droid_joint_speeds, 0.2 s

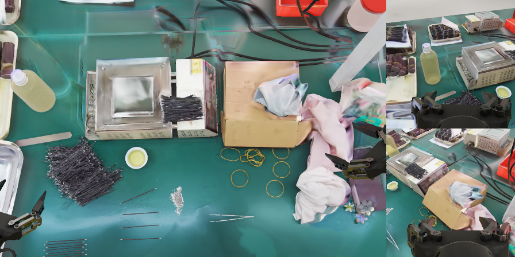R joints 73 -34 -104 116 33 -41 -55, 378 -341 229, 49 50 -71, 66 -74 -7, 89. L joints 116 -68 -72 -137 -24 33 32, 300 322 215, 78 -24 -57, -29 -96 -1, 89. Camera 171 -24 1212, 24 -1 -97, -3 -100 0

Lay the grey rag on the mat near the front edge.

[0.16, 0.82, -0.47, -0.14, 0.44, -0.04, 0.36, 0.00, 0.00, 0.00, 0.00, 0.00, 0.00, 0.00, 0.00, 0.00]
